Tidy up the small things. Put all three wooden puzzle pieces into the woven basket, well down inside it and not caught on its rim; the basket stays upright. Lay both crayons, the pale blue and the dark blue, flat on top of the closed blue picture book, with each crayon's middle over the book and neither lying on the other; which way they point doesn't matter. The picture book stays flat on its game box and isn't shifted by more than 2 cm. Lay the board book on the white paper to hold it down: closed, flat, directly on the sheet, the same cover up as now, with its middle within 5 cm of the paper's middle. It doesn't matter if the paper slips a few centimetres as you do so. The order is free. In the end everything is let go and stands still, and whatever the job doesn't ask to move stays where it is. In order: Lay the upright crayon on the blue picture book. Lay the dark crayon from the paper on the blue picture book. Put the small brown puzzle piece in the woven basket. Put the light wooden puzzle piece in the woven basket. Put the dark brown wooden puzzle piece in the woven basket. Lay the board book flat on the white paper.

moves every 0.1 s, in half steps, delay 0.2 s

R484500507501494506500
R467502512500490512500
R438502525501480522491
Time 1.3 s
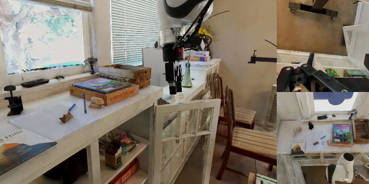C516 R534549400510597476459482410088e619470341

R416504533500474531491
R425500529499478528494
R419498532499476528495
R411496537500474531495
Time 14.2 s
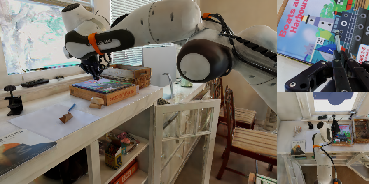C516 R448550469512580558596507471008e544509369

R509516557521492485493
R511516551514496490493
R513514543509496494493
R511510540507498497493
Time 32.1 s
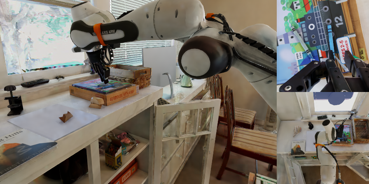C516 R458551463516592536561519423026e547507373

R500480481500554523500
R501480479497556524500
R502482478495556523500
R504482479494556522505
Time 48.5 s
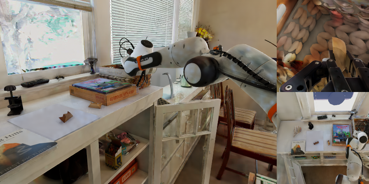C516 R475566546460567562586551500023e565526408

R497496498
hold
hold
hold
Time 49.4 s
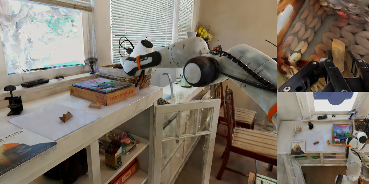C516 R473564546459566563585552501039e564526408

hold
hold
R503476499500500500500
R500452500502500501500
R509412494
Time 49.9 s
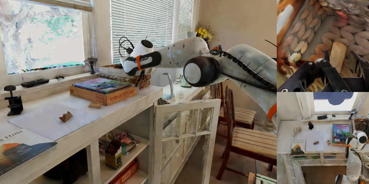C516 R473564546459566563585552502040e564525408

R520382487497500498500
R535370466489500491500
R550368446481500486500
R542402425476502485500
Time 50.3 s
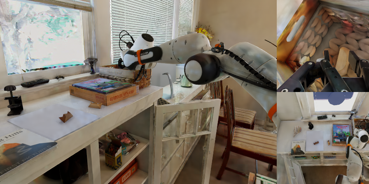C516 R474550545458565563585552502040e565520406

R533436410476504485500
R522470400476506485500
R516498421481508488500
R514512417482510487500
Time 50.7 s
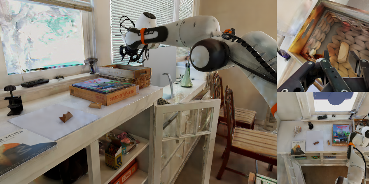C516 R477534535462574556588547498040e568510401

R517516412482510487500
R514516401481512486500
R517510419484510488500
R516510413484510488500
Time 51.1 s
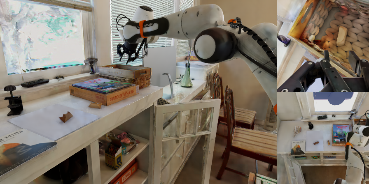C516 R475535522466580549590542493040e568502395

R516512409484512488500
R514516401482512487500
R515514420487510490500
R510516419487510487504
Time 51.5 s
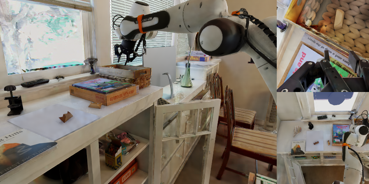C516 R474536511470585544592538489040e568497390

R509522416487512487500
R504526406485512486500
R506520426489512488500
R504522425489510488510
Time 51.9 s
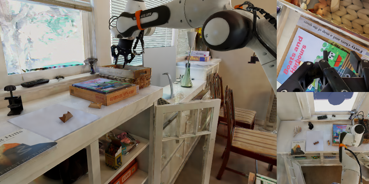C516 R472538500474589538593534485044e568494386

R502524424487512487510
R499530415485512486508
R502522433490510489500
R497524432490510489509
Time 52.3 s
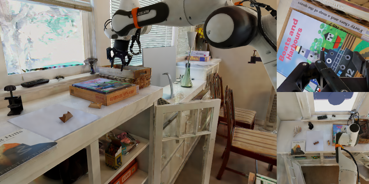C516 R469541488479593531594528480054e567493383

R495528429489510488509
R491532419487512487507
R492524436490510489500
R491526435490510489509
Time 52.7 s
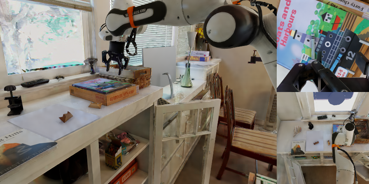C516 R466545478483596524595522477063e565492381

R487532433490510489509
R483536426489510488507
R485530444492510490500
R481532443490510489509
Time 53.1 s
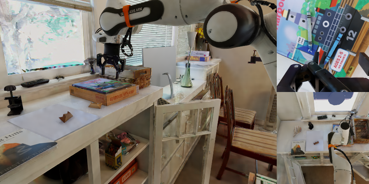C516 R463549467487598517595517474073e564493379

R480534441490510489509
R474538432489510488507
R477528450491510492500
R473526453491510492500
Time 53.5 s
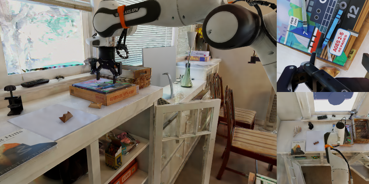C516 R459554455493599510595509472082e561494377

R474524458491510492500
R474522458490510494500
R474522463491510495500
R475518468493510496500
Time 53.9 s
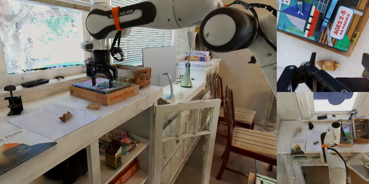C516 R456558447497600505595504470082e558496377

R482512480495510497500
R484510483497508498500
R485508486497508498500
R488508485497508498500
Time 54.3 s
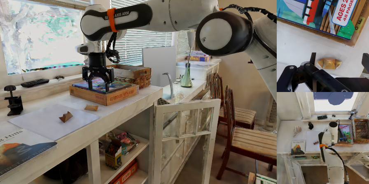C516 R454559443499600503595502469082e556498377

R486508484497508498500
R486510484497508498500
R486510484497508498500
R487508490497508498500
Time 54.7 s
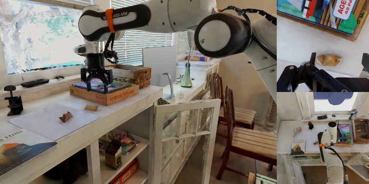C516 R454560441500600501595500469082e555499377

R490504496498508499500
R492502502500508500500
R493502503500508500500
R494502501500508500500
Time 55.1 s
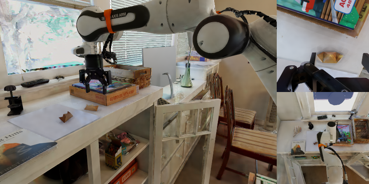C516 R453561439501600500595499469082e555499377

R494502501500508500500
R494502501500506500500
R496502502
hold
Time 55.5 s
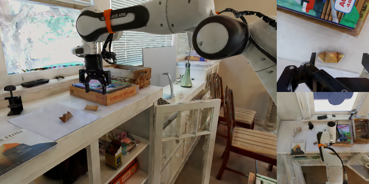C516 R452561439500600500594499467082e554500377

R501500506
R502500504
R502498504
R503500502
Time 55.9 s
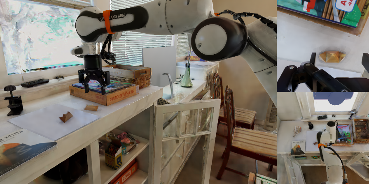C516 R452561439500600500594500465082e554501377

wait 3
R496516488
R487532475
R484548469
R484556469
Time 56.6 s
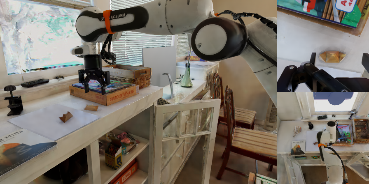C516 R451562438501600499594499466082e554501377

R485554474
R490542482
R495534490
R496528495
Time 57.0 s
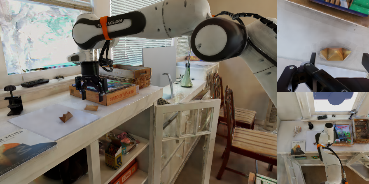C516 R449570434502600498594498466082e553501377

R498526499
R498526499
R498524499
R498524499
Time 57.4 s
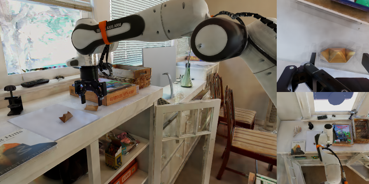C516 R449573434502600498594498466082e553501376

R498524499
R498518499
R498514499
R498510499
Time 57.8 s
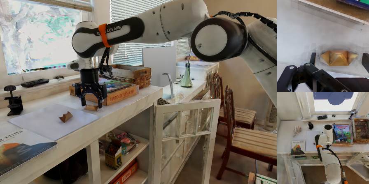C516 R449576433502600498594498466082e553501376

R498506499
R498506499
R498506499
R501504498
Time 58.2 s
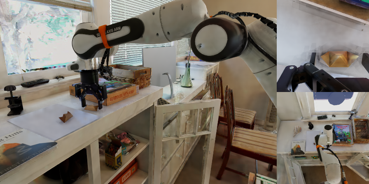C516 R448576433501600498594498466082e553501376

R504500498
R507496500
R507492500
R506494501
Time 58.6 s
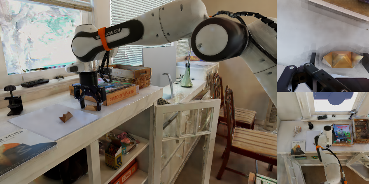C516 R448578433500600500594499466082e553501376

R504496500
hold
hold
R497504501
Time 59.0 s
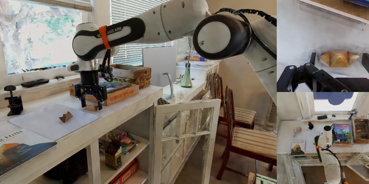C516 R449576433501600500594499466082e553500375

R497502501
R496502500
R497500501
R497500501
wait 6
R494502501500498500460
R494502501500498500460
R494502501500498500460
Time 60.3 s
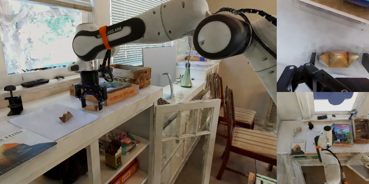C516 R449577433501600500594499466079e554499375

R494502501500498500460
R494502501500498500460
R496502502500498500460
R496502502500498500460
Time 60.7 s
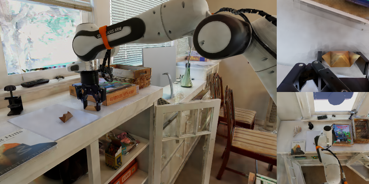C516 R449577433501600500594499466063e553500375

R496502502
R497502501
hold
hold
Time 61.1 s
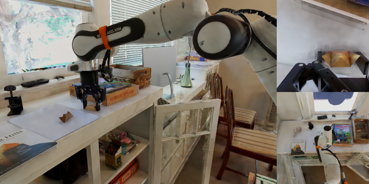C516 R448576433500600500594500466063e553500375

hold
hold
hold
R503472499
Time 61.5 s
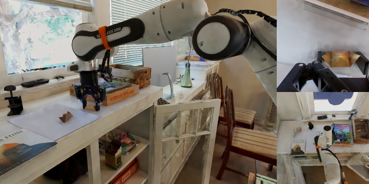C516 R448576433500600501594500467063e553500375

R503442499
R511404516502500501490
R518374535506500501490
R532386558511498502490
R544408574514498504490
R551432581515498502490
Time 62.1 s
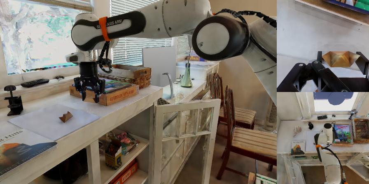C516 R448563437499600503594502467063e554500376

R545454561511498502490
R540458560512498503490
R539458566516496505490
R542454576517496506490
